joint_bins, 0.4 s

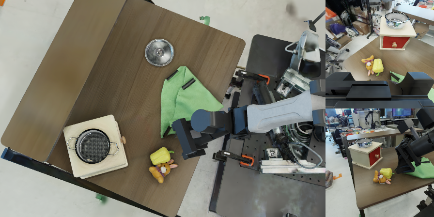R joints 17 106 49 16 -15 -12, 400 158 66, 62 45 -64, 59 -81 -1, 54. Camera 417 316 1199, 6 -22 -97, -96 -28 1

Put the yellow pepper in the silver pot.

128 128 124 130 129 127 192
